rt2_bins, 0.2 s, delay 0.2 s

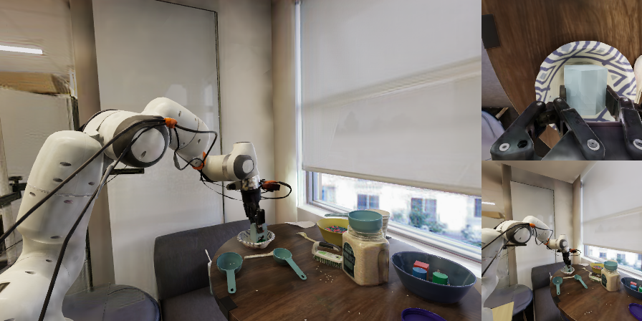R 618 235 65, 15 -1 -99, -4 -100 0, 50. Camera 172 -563 407, 43 90 -8, 90 -43 -2

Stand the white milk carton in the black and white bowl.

0 128 128 124 128 128 128 226
